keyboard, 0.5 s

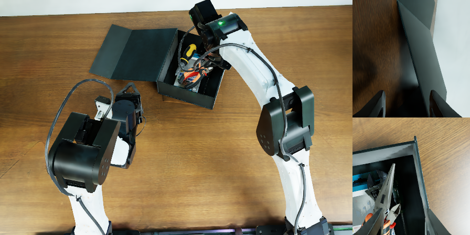R 124 813 504, 18 92 35, 85 4 -53, 36. L -138 879 425, 0 38 93, -4 -93 38, 40. Camera 924, 0 93 36, 100 0 0

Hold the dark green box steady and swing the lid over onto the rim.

R> d15 f5 w1 k2 q6 l2 x1
